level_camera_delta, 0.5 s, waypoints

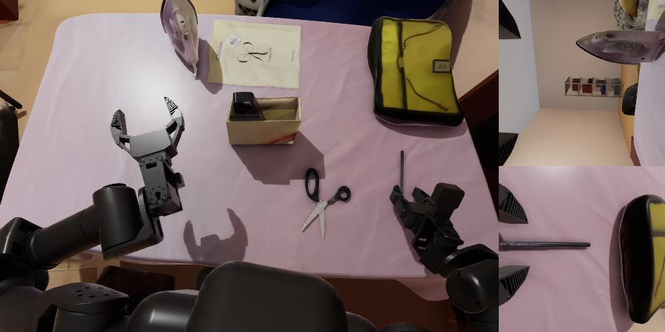R 445 825 177, 12 69 71, 99 -1 -16, 47. L -231 578 327, -31 4 95, -95 1 -31, 94. Camera 852, 0 96 29, 100 0 0

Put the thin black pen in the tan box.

R499508500500500500453 L500500500500500500500
